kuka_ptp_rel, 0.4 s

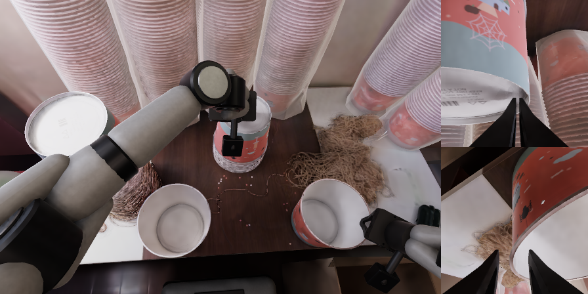R joints -36 104 -70 -131 -64 -6 -29, 293 -343 136, 35 -6 -93, 49 86 13, 28. L joints -54 9 -50 -75 -75 -42 -71, 577 -27 211, 47 9 -88, 1 99 11, 3. Camera 223 28 693, 46 -6 -88, -7 -100 4

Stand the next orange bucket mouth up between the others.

R: PTP_REL {A1 -2.67, A2 3.32, A3 -0.04, A4 -1.94, A5 1.63, A6 -2.57, A7 0.29}
R: GRIP(29.7)
L: PTP_REL {A1 -0.83, A2 0.12, A3 0.52, A4 -0.27, A5 1.31, A6 -0.54, A7 -0.98}
L: GRIP(0.0)
